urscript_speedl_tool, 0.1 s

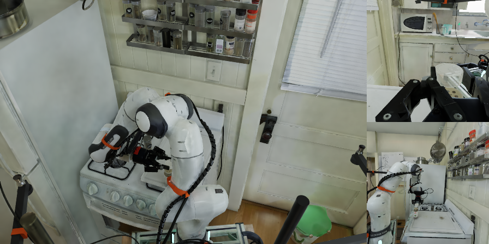R -65 1025 835, 96 6 -28, -28 -1 -96, 43. Camera 1236, 0 68 73, 100 0 0

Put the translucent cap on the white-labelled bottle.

speedl(in_tool([-0.031, 0.001, 0.001, 0.00, 0.00, 0.00]), a=5)
rq_move(246)
